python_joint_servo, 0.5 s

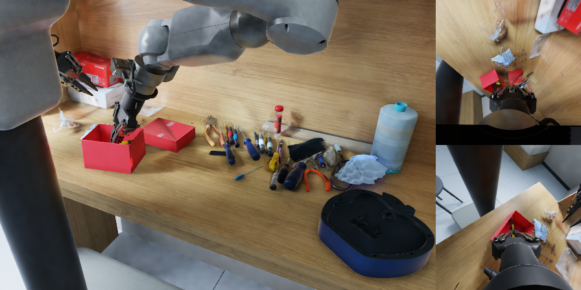R joints -12 33 -62 119 -13 -5 -49, 227 -31 49, -13 46 -88, 61 73 29, 11. L joints 82 -63 -33 -123 -159 5 -75, 297 80 149, 23 -73 -64, 93 -4 38, 20. Camera -392 -636 541, 77 38 -51, 44 -90 0
right.servo_j([-0.217, 0.576, -1.080, 2.073, -0.218, -0.091, -0.863])
right.gripper.move(0.011)
left.servo_j([1.437, -1.092, -0.580, -2.145, -2.779, 0.081, -1.301])
left.gripper.move(0.020)

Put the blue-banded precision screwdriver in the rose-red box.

right.servo_j([-0.206, 0.550, -1.071, 2.095, -0.205, -0.084, -0.876])
right.gripper.move(0.020)
